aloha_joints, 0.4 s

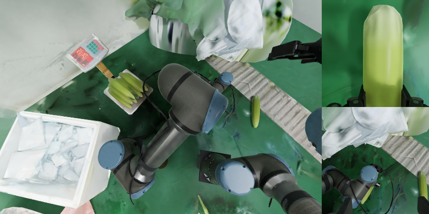R joints -72 -55 -110 -78 84 16, 377 -300 672, 48 2 -88, 1 -100 -2, 87. L joints -125 -145 -88 -38 91 -9, 479 -242 70, 0 1 -100, -44 -90 -1, 46. Camera 77 4 1003, 28 12 -95, 16 -98 -8
[-2.180, -2.538, -1.543, -0.661, 1.594, -0.157, 0.52, -1.259, -0.953, -1.926, -1.363, 1.465, 0.276, 1.00]

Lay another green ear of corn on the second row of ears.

[-1.959, -2.435, -1.788, -0.518, 1.600, -0.218, 0.25, -1.259, -0.953, -1.926, -1.363, 1.465, 0.276, 1.00]
